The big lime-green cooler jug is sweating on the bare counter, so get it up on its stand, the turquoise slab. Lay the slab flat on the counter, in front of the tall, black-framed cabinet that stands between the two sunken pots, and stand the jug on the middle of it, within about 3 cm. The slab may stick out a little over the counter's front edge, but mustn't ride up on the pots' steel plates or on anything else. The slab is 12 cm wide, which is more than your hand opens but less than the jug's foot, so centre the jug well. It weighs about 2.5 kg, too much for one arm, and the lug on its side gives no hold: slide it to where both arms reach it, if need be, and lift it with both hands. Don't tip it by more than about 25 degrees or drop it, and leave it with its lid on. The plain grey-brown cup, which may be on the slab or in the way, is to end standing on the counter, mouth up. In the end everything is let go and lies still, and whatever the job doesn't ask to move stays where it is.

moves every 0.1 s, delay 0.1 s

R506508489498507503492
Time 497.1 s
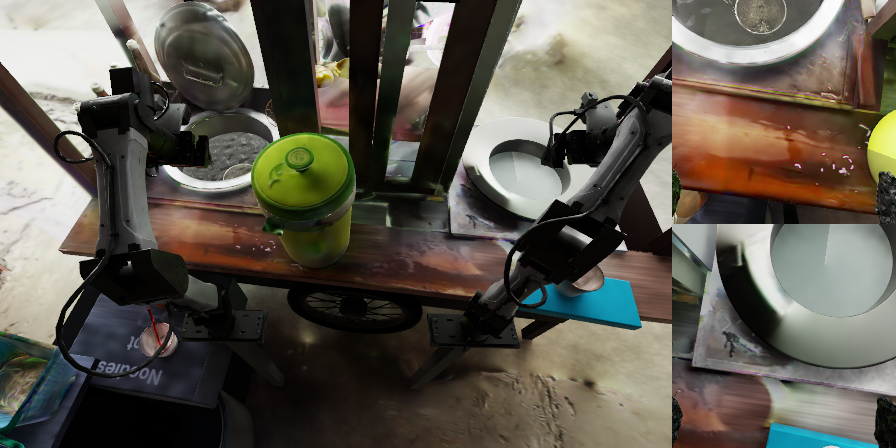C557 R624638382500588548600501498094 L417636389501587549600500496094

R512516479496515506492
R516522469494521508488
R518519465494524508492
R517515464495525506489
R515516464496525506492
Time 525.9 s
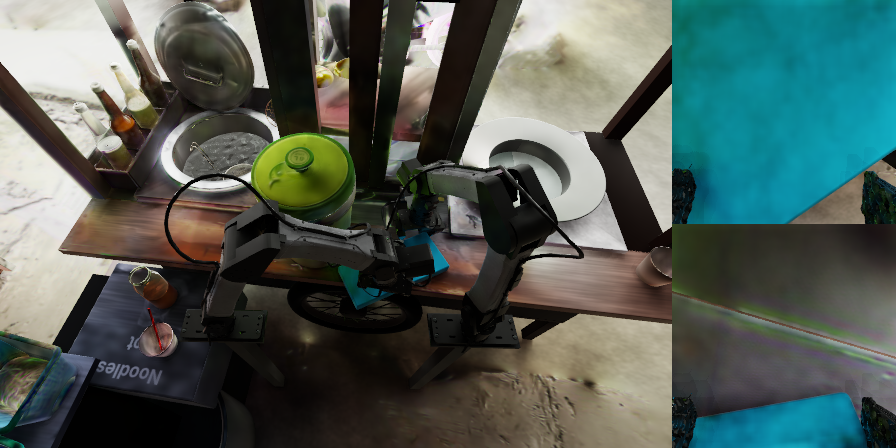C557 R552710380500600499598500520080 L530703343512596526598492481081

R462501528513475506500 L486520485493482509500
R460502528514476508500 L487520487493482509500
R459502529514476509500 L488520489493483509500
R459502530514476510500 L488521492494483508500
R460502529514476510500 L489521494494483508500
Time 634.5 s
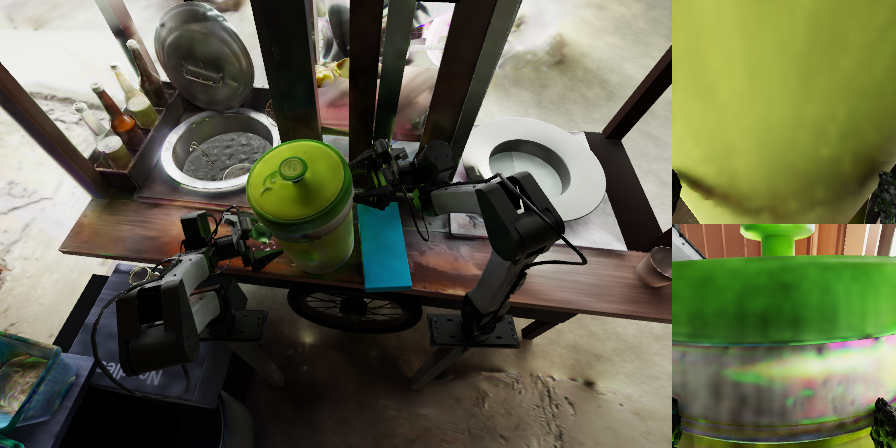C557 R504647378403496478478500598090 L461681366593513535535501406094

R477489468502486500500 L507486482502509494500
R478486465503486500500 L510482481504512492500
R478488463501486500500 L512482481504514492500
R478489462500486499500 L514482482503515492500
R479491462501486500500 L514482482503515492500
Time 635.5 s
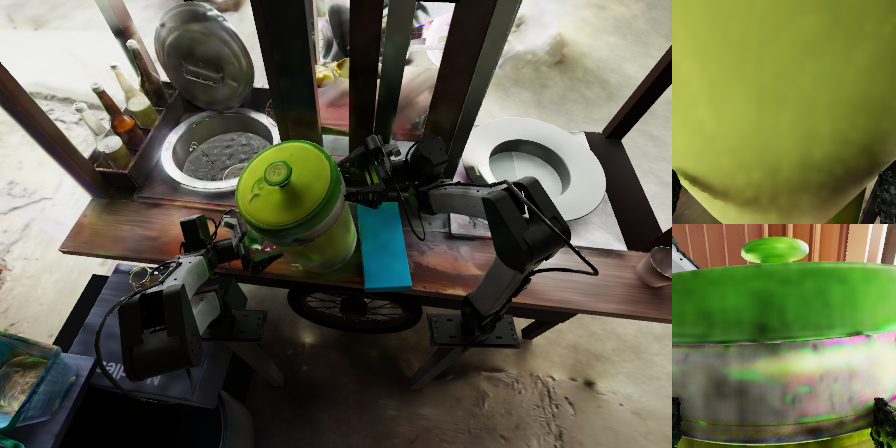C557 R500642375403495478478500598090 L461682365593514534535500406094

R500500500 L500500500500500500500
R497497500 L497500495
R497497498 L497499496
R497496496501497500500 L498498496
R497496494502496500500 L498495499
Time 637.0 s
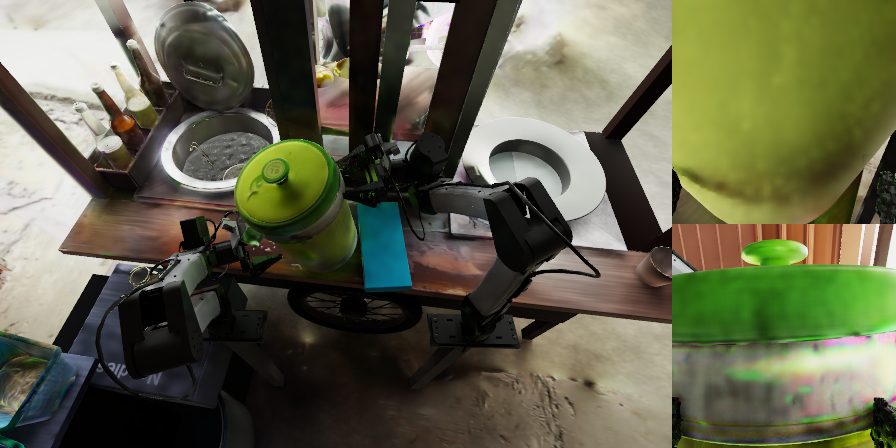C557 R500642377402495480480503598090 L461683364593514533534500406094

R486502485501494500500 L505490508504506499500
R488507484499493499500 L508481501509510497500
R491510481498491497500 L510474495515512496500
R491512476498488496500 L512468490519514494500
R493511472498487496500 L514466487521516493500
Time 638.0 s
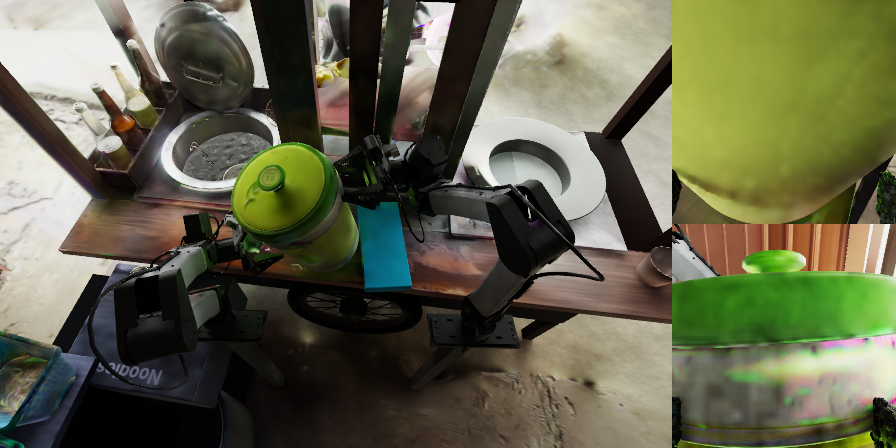C557 R500641374402494480480500598090 L463683365594517529530497405094

R500510472500494498500 L520466495521519491500
R499509472500493498500 L519466494522519491500
R499510472500493498500 L518466495522519492500
R499511473499493498500 L518466496522519492500
R500512473499493498500 L518466497522518492500
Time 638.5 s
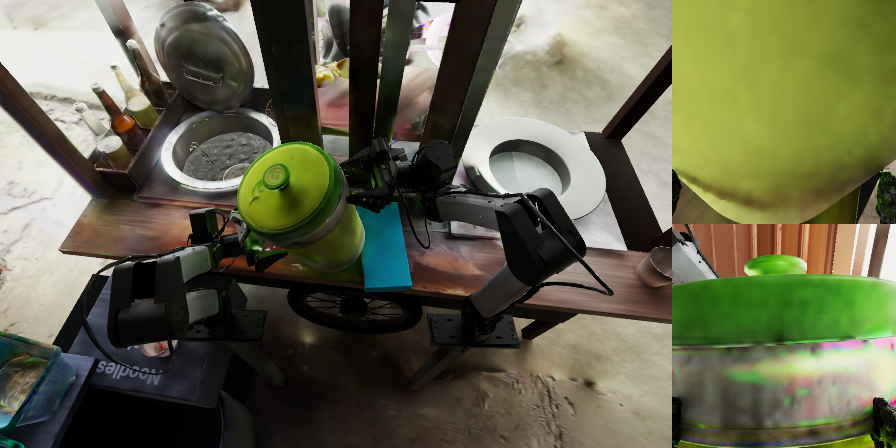C557 R503640373401493485485498599090 L466683367596513524524499403094

R499513474499492497500 L516466496521517493500
R497514475498491497500 L514466495521515494500
R495514475498490496500 L511467493520514494500
R495515476498490496500 L511468493520513494500
R495515476498490496500 L511468493520513494500
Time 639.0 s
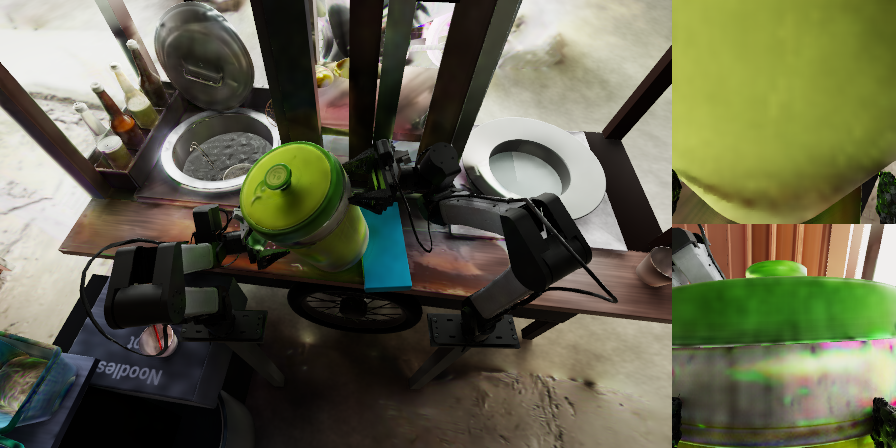C557 R503639372401492487487496599090 L467683368597511521521499402094

R495515476497490496500 L510468493520513495500
R495516477497490496500 L510468492519513495500
R495516477497490496500 L510469492519513495500
R495516477497490496500 L510469492519513495500
R498516482496492496500 L508469492520513495500
R501515486496494496500 L507469492522513495500
R503517485495494496500 L510469494522513496500
R505519483494494495500 L514469497523513496500
R510520485493496495500 L519470499522514496500
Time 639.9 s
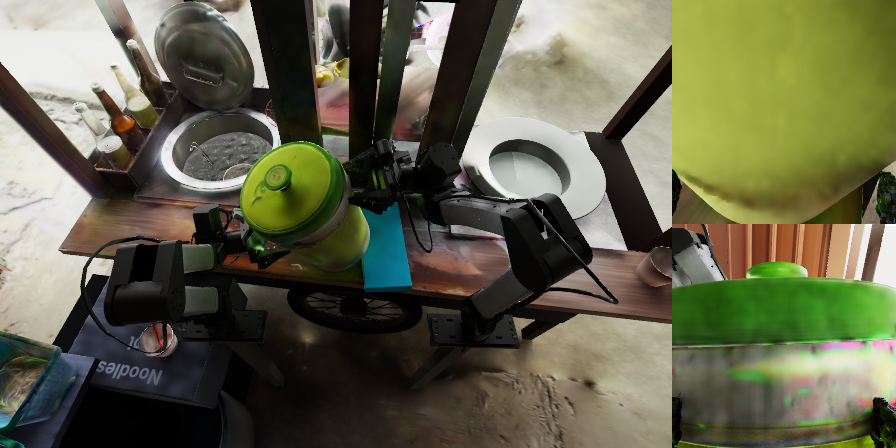C557 R504639372401492487487496599090 L467682368597510520521500402094

R513520488492498495500 L523470502522515496500
R515520491491500496500 L526471503521515495500
R516520493491502496500 L528472503520515495500
R511519493491500496500 L524472501520513495500
R509519494491501496500 L523472499519513495500
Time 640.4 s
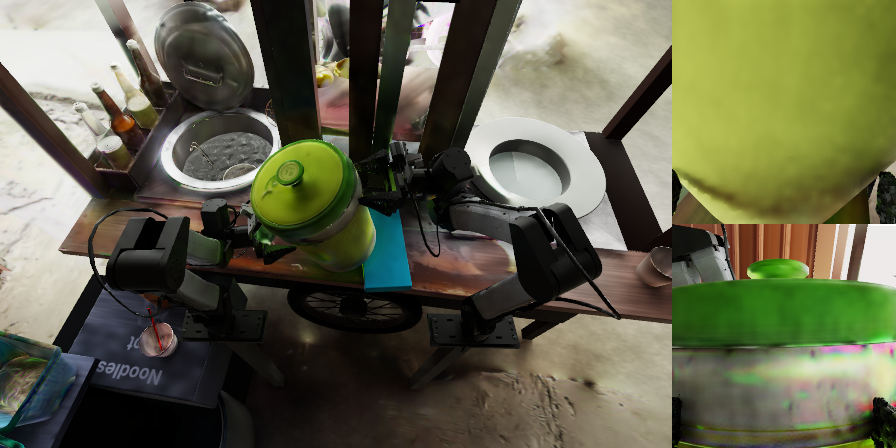C557 R511639372401492494494497600090 L473682370599508513513501401094

R508519495491501496500 L523472499519512495500
R509520496491502496500 L523472498519512495500
R506520497490501497500 L521472497519511495500
R505520498490501497500 L520473497519511495500
R506520499490502497500 L520473497519511495500
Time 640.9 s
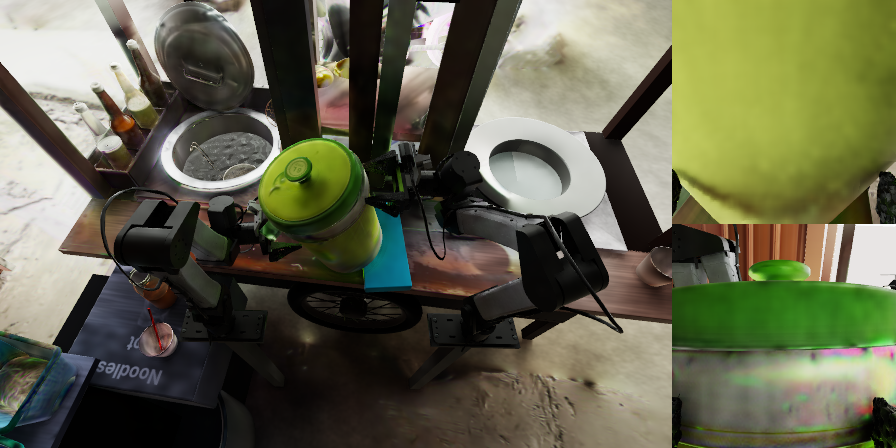C557 R514639372400491498498497600090 L476682371599506509509500400094

R507520499491503497500 L522473496519512495500
R507520499491503497500 L523473495519512494500
R505519500491502497500 L521473494519511494500
R502520500491501497500 L518473494519510495500
R500520499491500497500 L516473492519509495500
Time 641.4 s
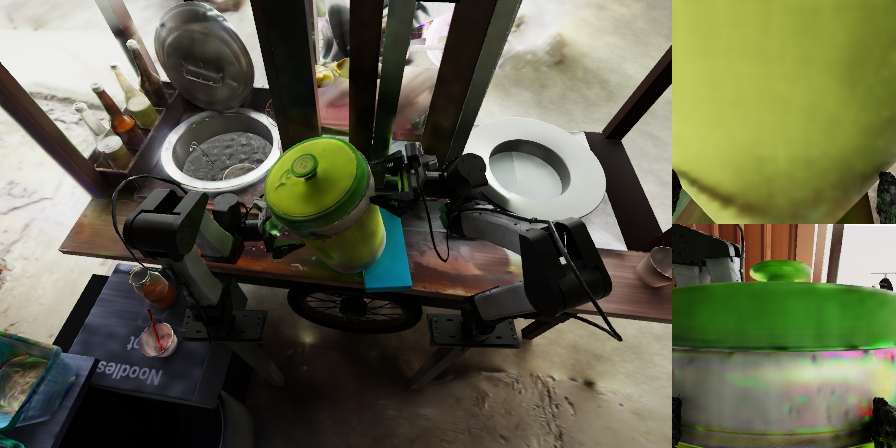C557 R516639373400491502502498600090 L478682372600505506506499400094

R500520499491500497500 L515473492519509495500
R500520499491500497500 L515473492519509495500
R500520499491500497500 L515473492520509495500
R500520499491500497500 L515473492519509495500
R500520499491500497500 L515473492520509495500
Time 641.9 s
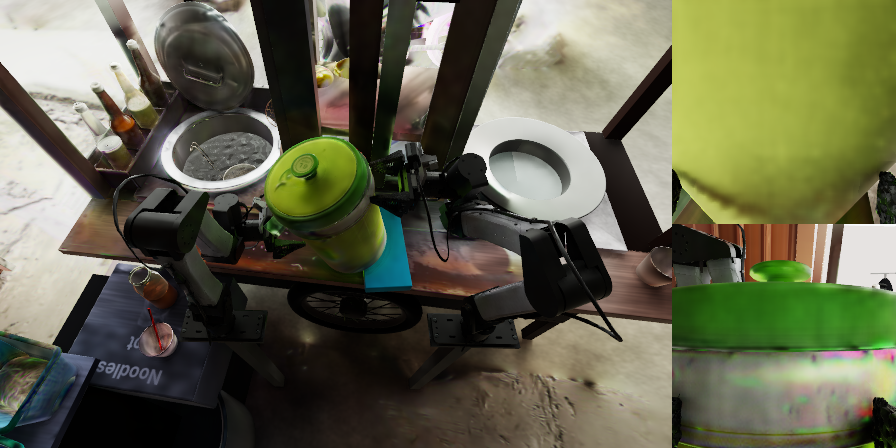C557 R516639373400491502502498600090 L478682372600505506506499400094

R500520499491500497500 L515473492520509495500
R500522497489499496500 L514472490522510495500
R500524495487497496500 L514470488524511495500
R502522498488499496500 L513471490523510495500
R504520502490502497500 L512472491522509495500
R506517504491504498500 L511471492523508495500
R507515507492505499500 L510471493523508495500
R508514508493506499500 L510470494524508495500
R509512508494507499500 L510470494524507495500
R512512508494508499500 L511468495524508495500
R516513508494509499500 L512466496524508494500
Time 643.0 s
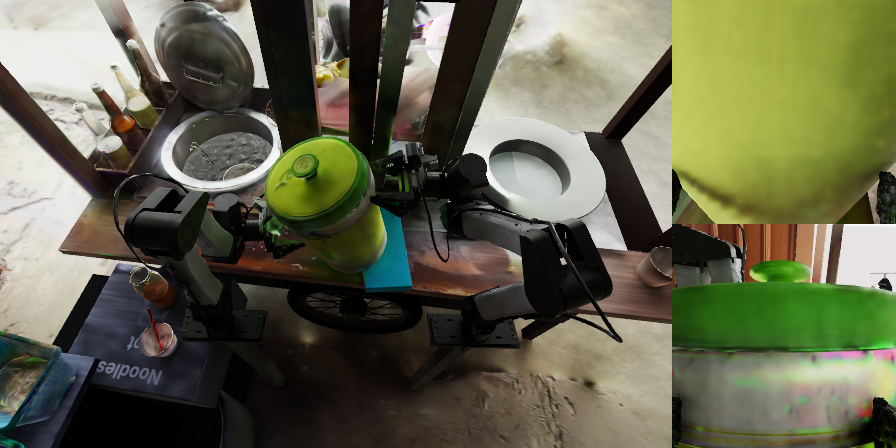C557 R517639373400491502502498600090 L479682373600504505505500400094

R521514508493509499500 L514466497522508495500
R522516507492509499500 L515467497520508495500
R522516507492508498500 L514470496517507496500
R520515506492508499500 L513472495515506496500
R519514506492507499500 L512475495514505496500
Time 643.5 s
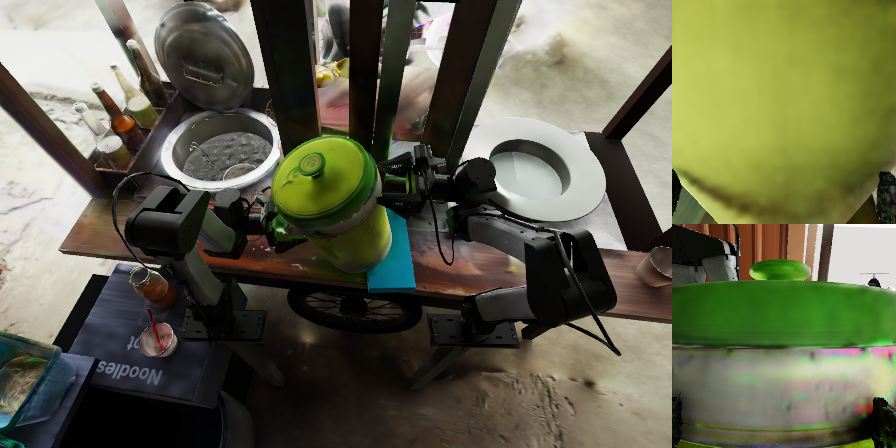C557 R521639372401491506507497600090 L481678374600502502502505400094

R518516506491507499500 L512476495513505496500
R519516506492507499500 L513476495513505497500
R519515505492507499500 L513477496513505497500
R516514505493506499500 L512478496513504497500
R512512505493506499500 L510480495512504497500
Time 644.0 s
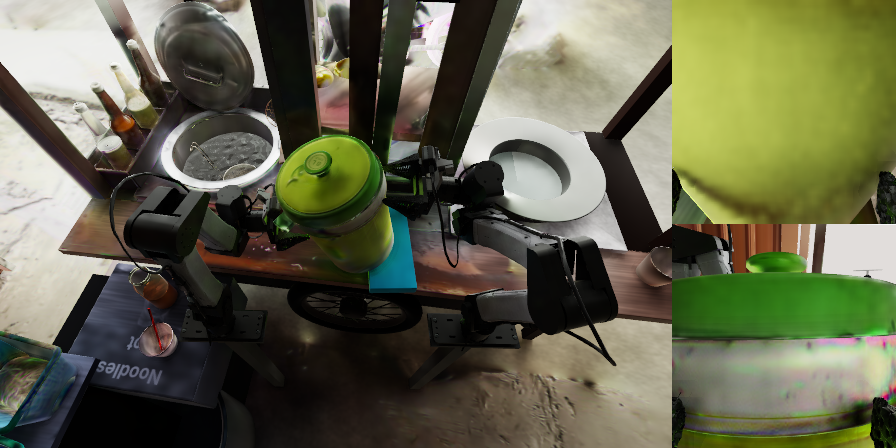C557 R525640372401492509509499600090 L482676374600502500500505400094

R510513506493505499500 L509481495512503497500
R510513507492505499500 L509481495512503497500
R509515508492505499500 L509481495512503497500
R509515509492506499500 L509481495512503497500
R508514507492505500500 L509481494512503497500
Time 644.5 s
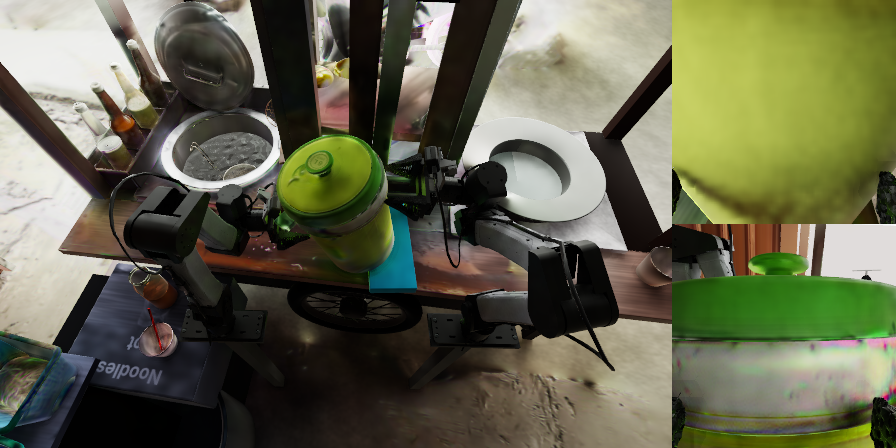C557 R526641372401492510510500599090 L482676374600502500500505400094

R505509505495504500500 L508482494512503497500
R503503504498503500500 L509481495512503497500
R501500503 L509482494512503497500
R501499503 L508482495512503497500
R500498503 L508482495512503497500
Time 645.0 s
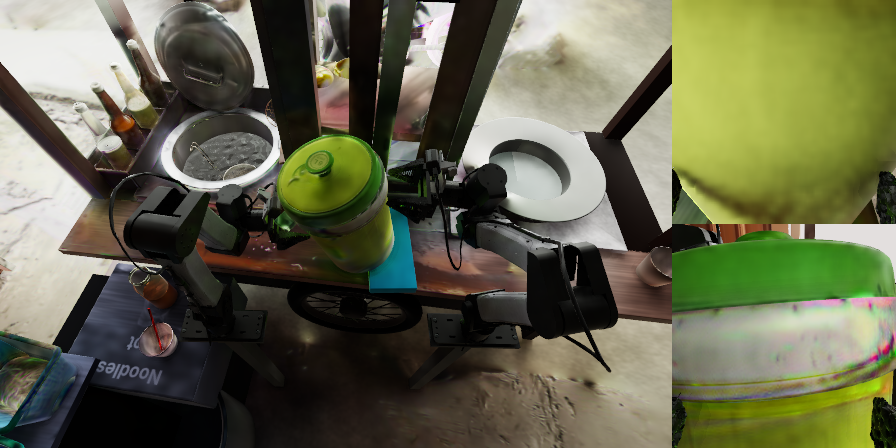C557 R527644373401494513513506599090 L482676374600502500500505400094

R500498502 L509482494512503497500
R500499502 L509482495512503497500
L508482495512503497500
L508482495512503497500
L509481494512503497500
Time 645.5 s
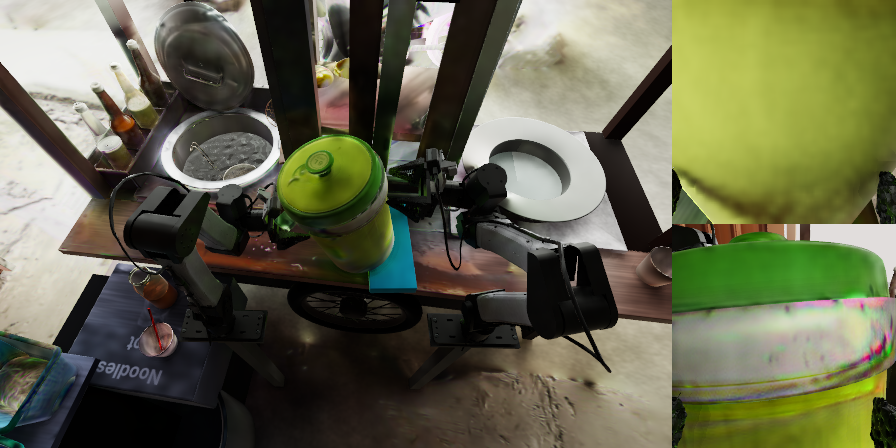C557 R527644374401494514514506599090 L482676374600502500500505400094

R500498497502501501500 L506477496510502497500
R499497495503502501500 L504473497509501496500
R499496492504503502500 L502469498508501496500
R499496490504504502500 L501468499507500496500
R498498491504504502500 L499466501507499497500
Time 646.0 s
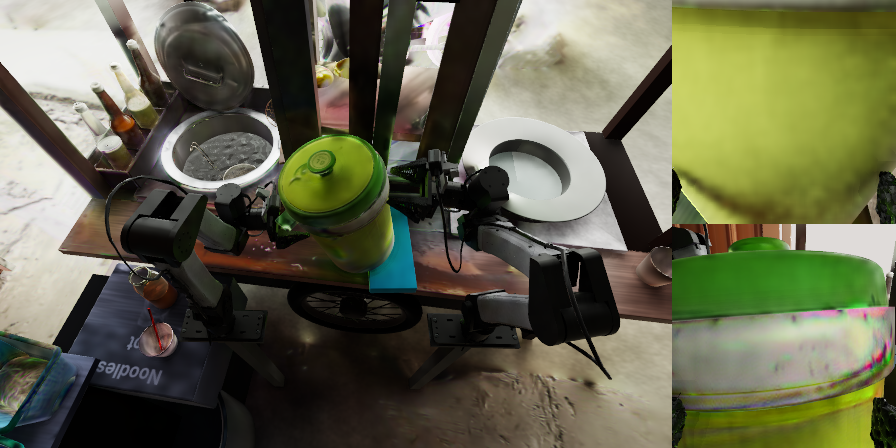C557 R528642372402492518518502598090 L482673374600501500500502400094

R497498491504503502500 L498466503506498497500
R497499492503503502500 L497468504504498497500
R497500492502504501500 L497471505502497497500
R497499491503504501500 L502473505502497497500
R497499492502503501500 L507473505503497497500
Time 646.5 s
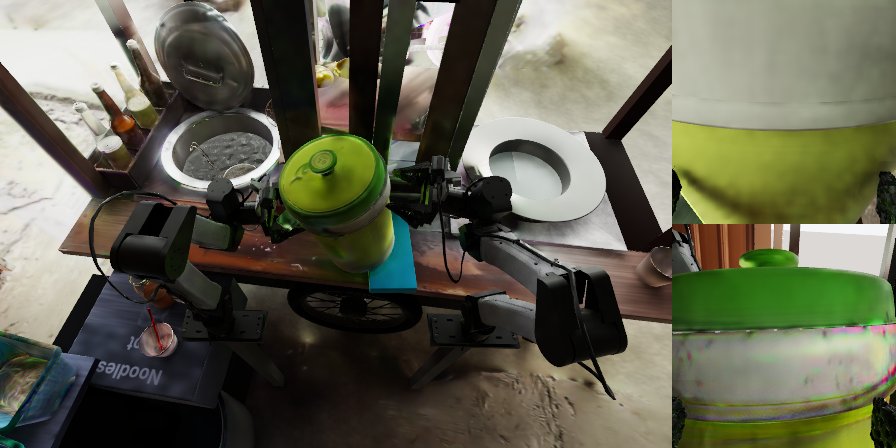C557 R528640369403488522523496597090 L480666374600499500500502400094

R503504496499503501500 L512473506504498497500
R508507499497502501500 L516473506504498497500
R512508499496501500500 L519474506504498497500
R514506498496501500500 L519475506504498497500
R514505495497500500500 L520476506503498497500
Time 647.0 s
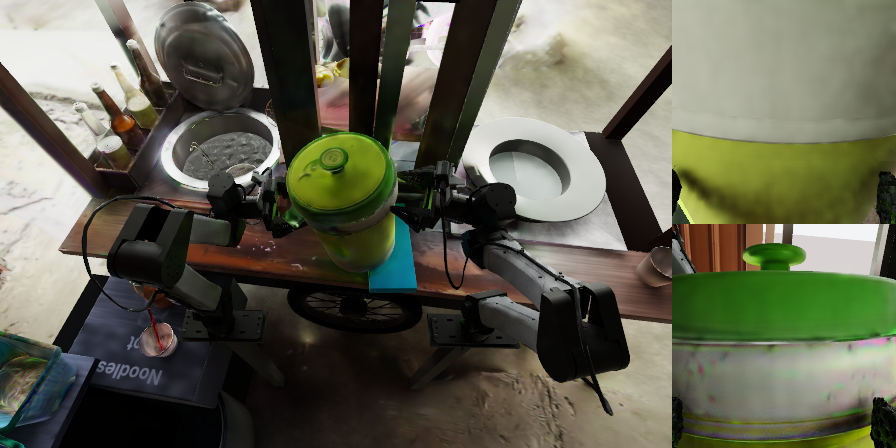C557 R531641368404488526527496596090 L483661375600499497497500400094

R513506494496499500500 L520476505503498497500
R508505494497498500500 L517479505503497497500
R504505492497497500500 L516481504504498497500
R503505492497497500500 L516481504504498497500
R503506491497496500500 L517481503504499496500
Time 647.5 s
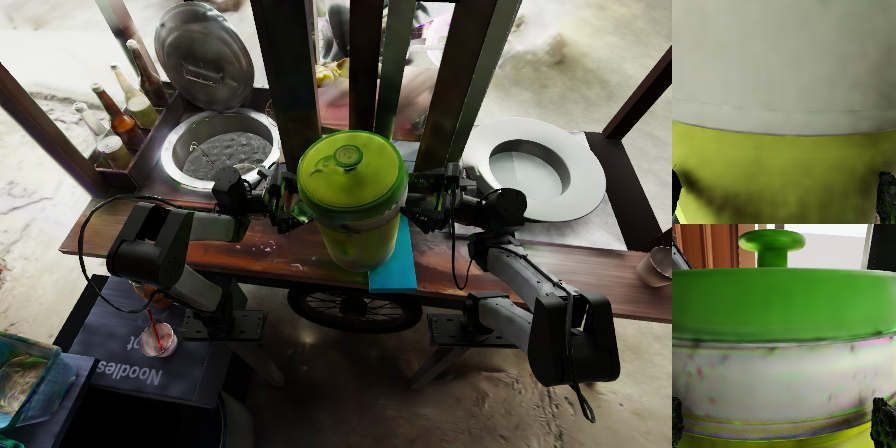C557 R535642368405489529529499596090 L487658375600498495495500400094

R502505492498496499500 L515482503504498496500
R500504490499496500500 L515483502505499496500
R500503490499497500500 L516483501505500496500
R500503489499497500500 L517482501506501496500
R499502490499496500500 L515483500506501496500
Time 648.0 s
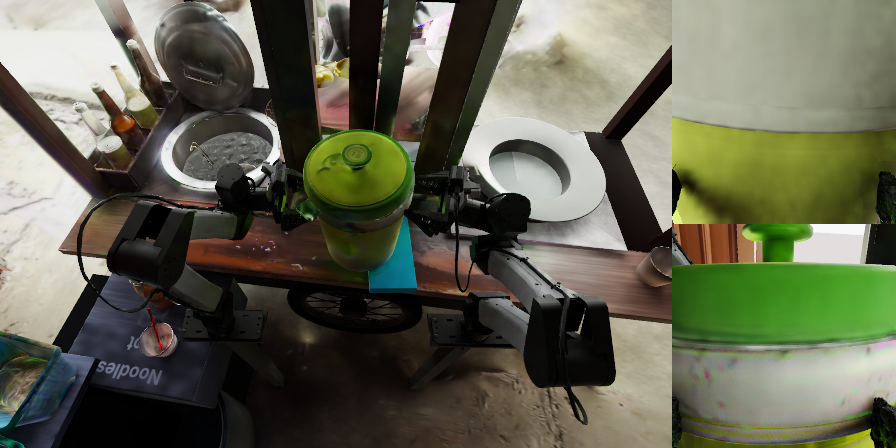C557 R537643367405489530530499595090 L489657376600498494494498400094

R498502491499496500500 L513484500506500496500
R497502492499495499500 L512485499506500496500
R496502492500495499500 L511485499506500496500
R496502492500495499500 L511485499506500496500
R496502492500495499500 L511485499506499496500
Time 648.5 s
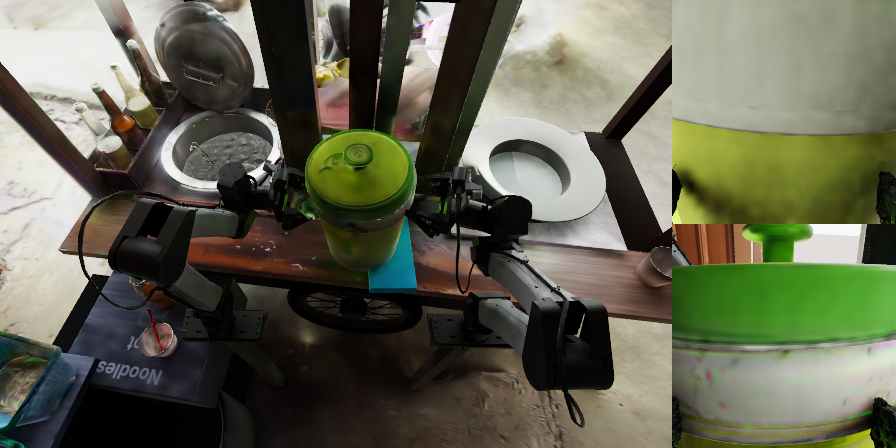C557 R538643367406488531531500595090 L490657376600498493493498400094

R497502492500496499500 L511485500506499496500
R497502493500496499500 L511485499506499496500
R497502494500496499500 L511485499506500496500
R497502494500496499500 L511485499506500496500
R497502495500496499500 L511485499507500496500
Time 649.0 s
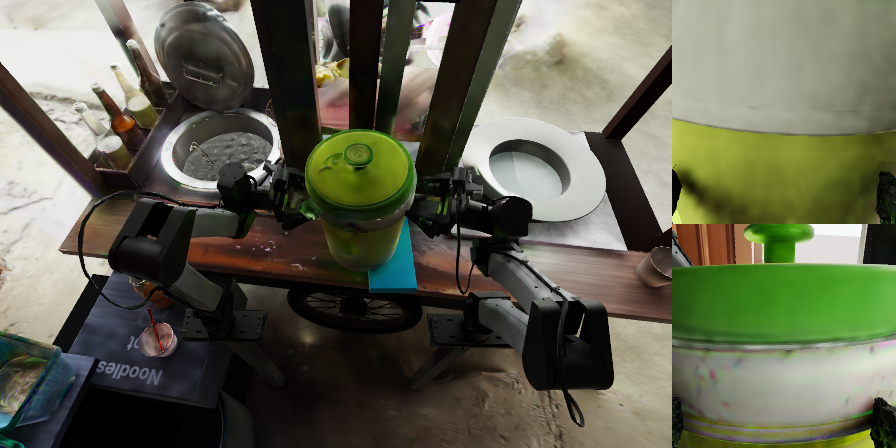C557 R538643366406488530531500595090 L490657376600498493493498400094

R497502495500497499500 L511485499506499496500
R497502495500497499500 L511485500506499496500
R497502495500497499500 L511485500506499496500
R497502495500497499500 L511485499506500496500
R498500493501496498500 L516484495507502496500
R499499490502496498500 L521483491508505495500
R503498489503498498500 L526483490508508495500
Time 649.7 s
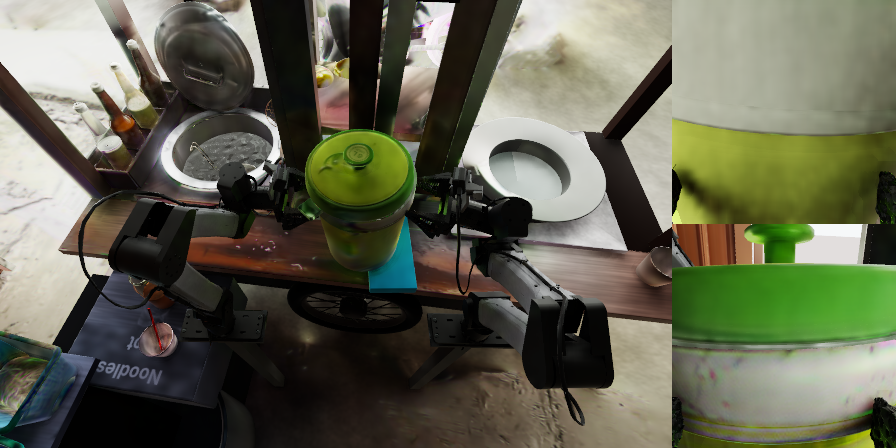C557 R538643366406488530531500595090 L490657376600498493493498400094

R505498488503498498500 L530483490508509495500
R504497488503498497500 L529483489508509495500
R502497488503497497500 L527483487508508495500
R501498488503497497500 L526483487508508495500
R500499488502497497500 L526483487508508494500
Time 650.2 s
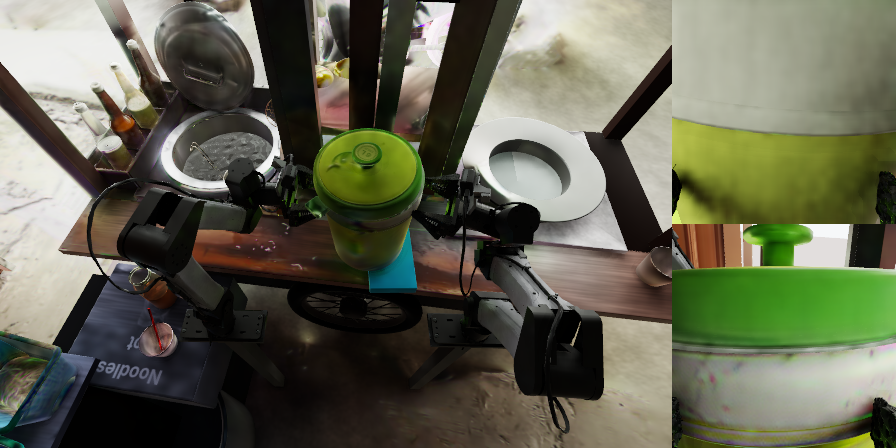C557 R542643366407487536536499593090 L494657378599497489488497401094

R501499488502497497500 L526483487508508494500
R501500488502497497500 L526483486508508494500
R499500489501496497500 L524483485508508495500
R496500489502495497500 L521483485508507495500
R495500490502495497500 L519483484508506495500
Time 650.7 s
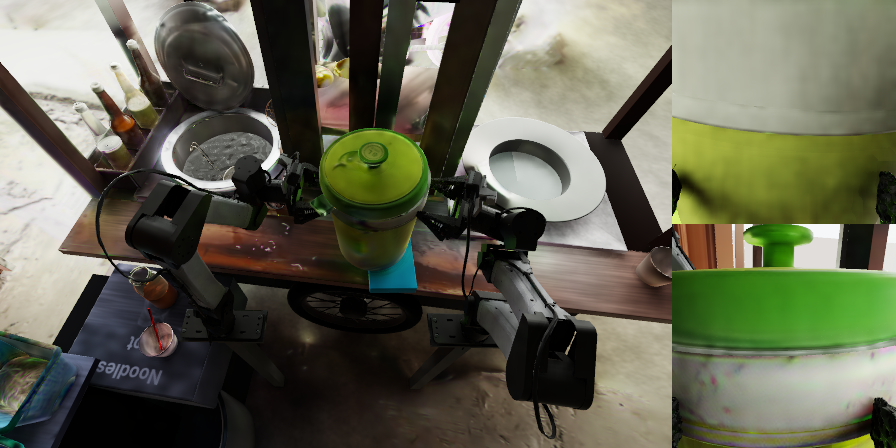C557 R544643365409488539539499592090 L497656378599497485485497401094

R494500490502495497500 L518483484508506495500
R494500490502495497500 L518483484508506495500
R494500491502494497500 L518483484508506495500
R494500491502494497500 L518483484508506495500
R494500491502494497500 L518483484508506495500
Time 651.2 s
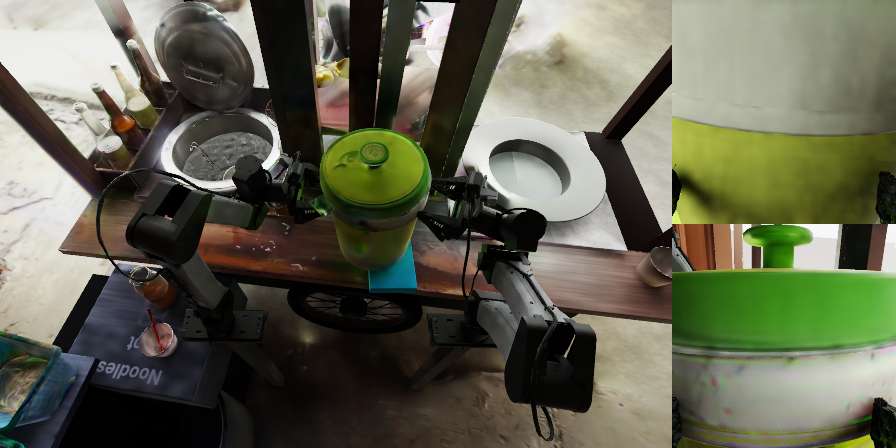C557 R545643365409488539539499592090 L497656378599497485485497401094

R494499490503494497500 L518483484508506495500
R500499488503498497500 L527483485508509494500
R506500486503501496500 L536483487508512494500
R511501485502504496500 L543483488508515494500
R511501484500504496500 L545483488507515494500
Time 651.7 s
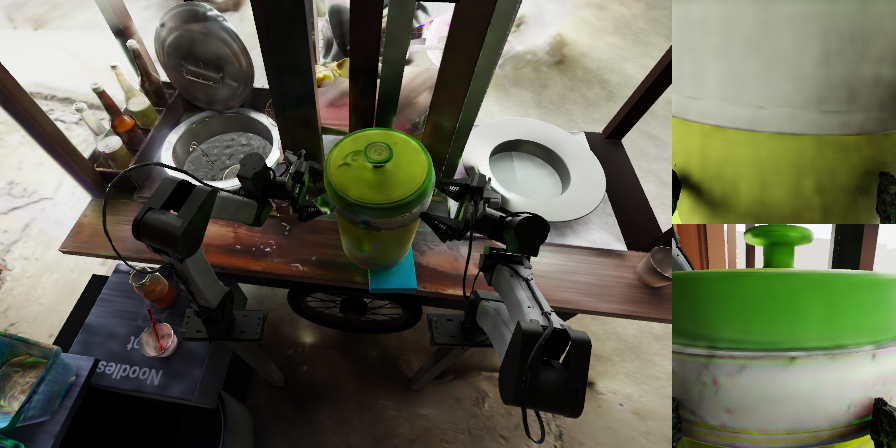C557 R548643364411488544545498589090 L502656380598496479479497402094

R509501485499504496500 L544482486507515494500
R507501485499503495500 L543482485507514494500
R503500486500501495500 L539483483506512494500
R500501487499500496500 L536483482506511494500
R497503490498498497500 L528488483504508496500
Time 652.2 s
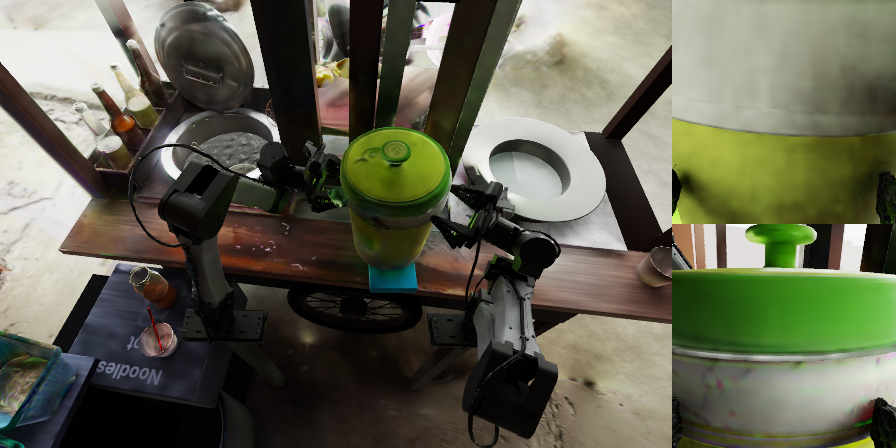C557 R554642361417489555555498583090 L510656383595496468467497405094

R495504491498496497500 L523492484502505497500
R494505492498495497500 L520496485501503498500
R494506493498495497500 L519497486500503498500
R495506494498495497500 L518498488499502498500
R495506495498496497500 L517498491499501498500
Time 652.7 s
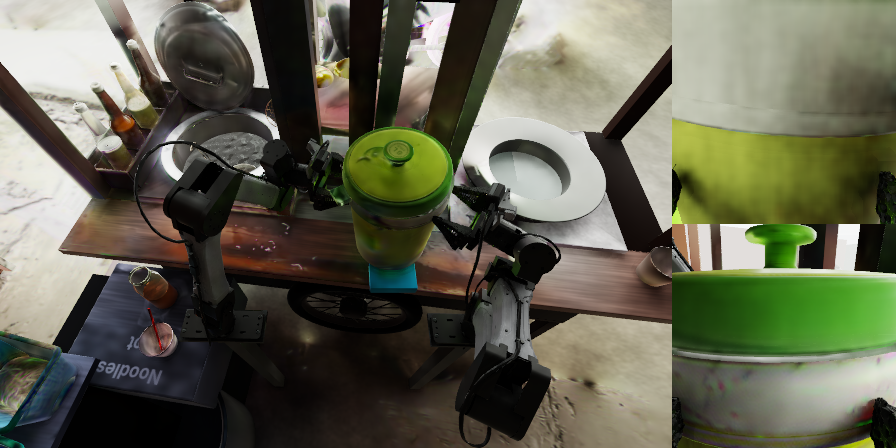C557 R554642360418489556556499583090 L511656384594496466466497406094

R496505495498496498500 L515499493499500499500
R497505496497497498500 L514500496498499499500
R497505497497497498500 L513500498
R497505497497497498500 L513500497
R497505497498497498500 L513500497
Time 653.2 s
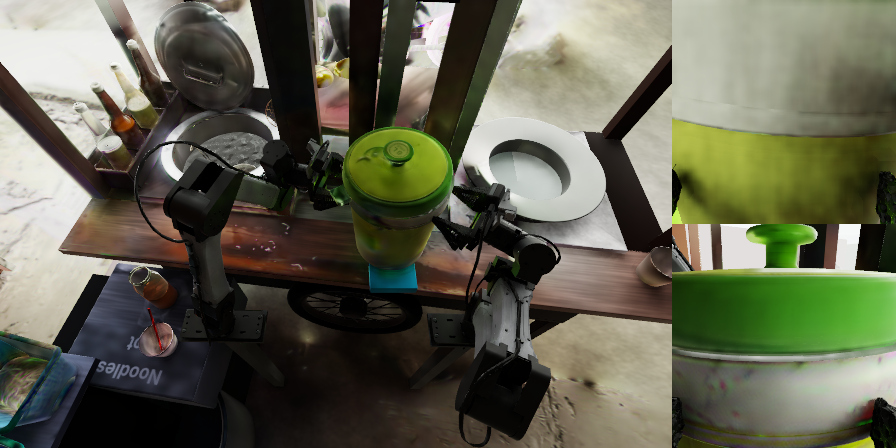C557 R554642360418489556556499583090 L511656384594496466466497406094

R497505497498497498500 L513500497
R497505497498497498500 L513500497
R498505498497497499500 L513500497
R498505497497497499500 L513500497
R498505497498497498500 L513500497
R497505497498497498500 L513500497
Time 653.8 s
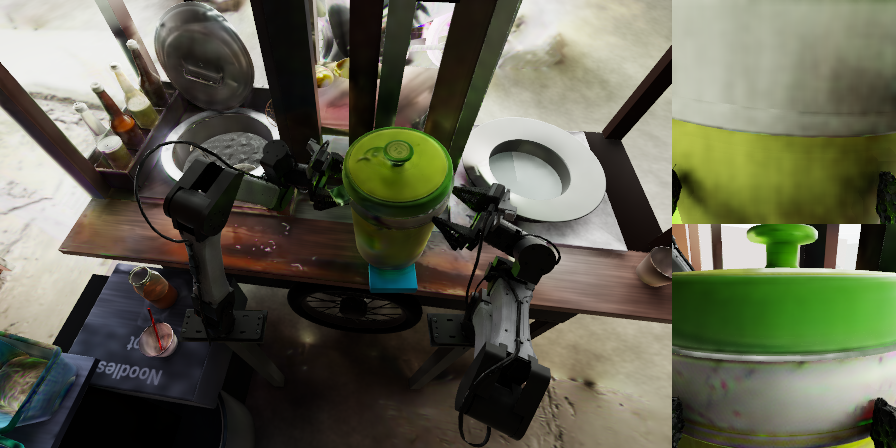C557 R554642360417490555556499583090 L511656384594496466466497406094

R497505498498497499500 L513500497
R498505498498498499500 L513500497
R498505498498498499500 L513500497
R507499501499504499500 L504500498498498499500
R516494503501510500500 L495499499
R524489505503516500500 L491499499499497499500
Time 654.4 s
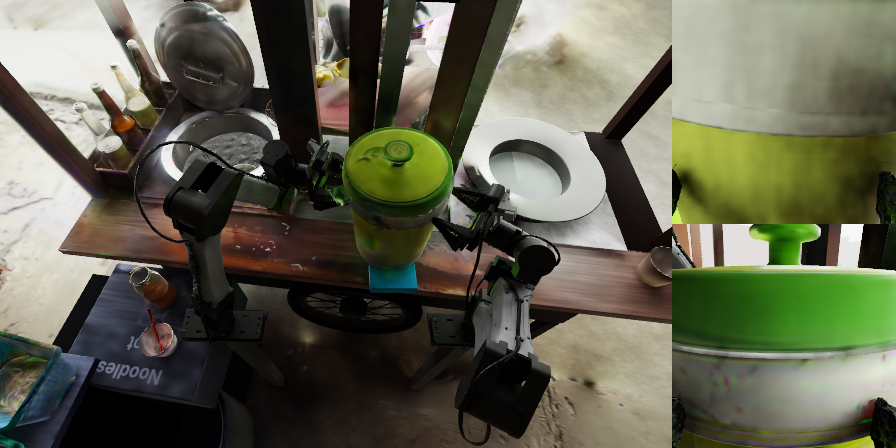C557 R555643360418492556557498582090 L510656384594496466466496406094

R529483507505520502500 L488499500500497499500
R530483507505521503500 L487500501500495499500
R531483507504521504500 L486498503500493498500
R532483506504521504500 L486497503500491498500
R532483505505521504500 L486495503501491497500
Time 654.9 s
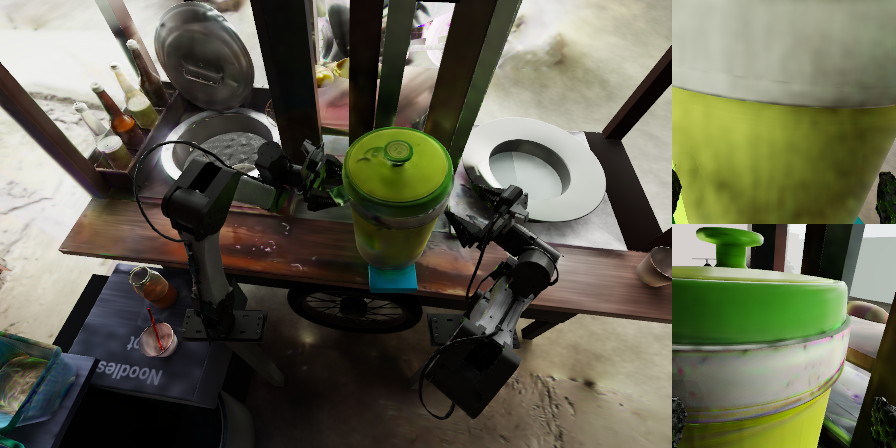C557 R565640362435492576576492564090 L506658384594497467467493406094

R523485504504515505500 L490492502502492497500
R521484502505513505500 L491493502502492497500
R520483501505513504500 L492494502502492497500
R522482501506515503500 L491494502501492497500
R517483500507511503500 L493494502502492497500
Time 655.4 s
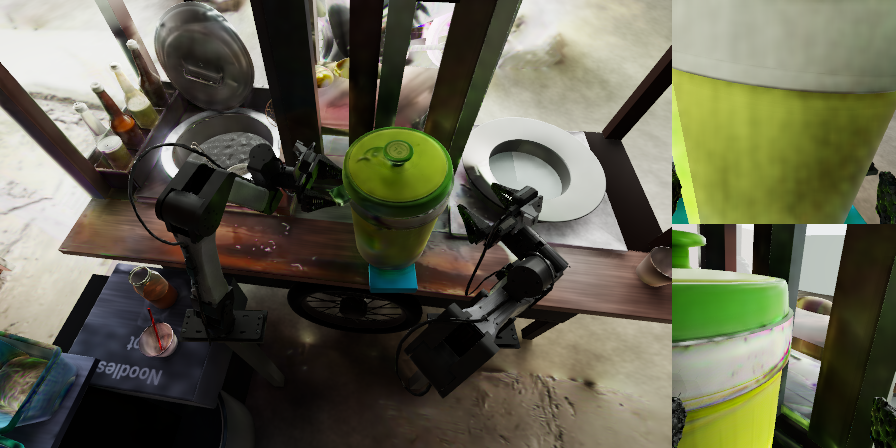C557 R573639363449491586586492550090 L502658385596497471471493405094

R514482500507509503500 L494494502502493497500
R514482499507509503500 L495493502502493497500
R516481499507510502500 L495494502501492497500
R516480499508511502500 L494494502501492497500
R516480499508510502500 L494494502502492497500
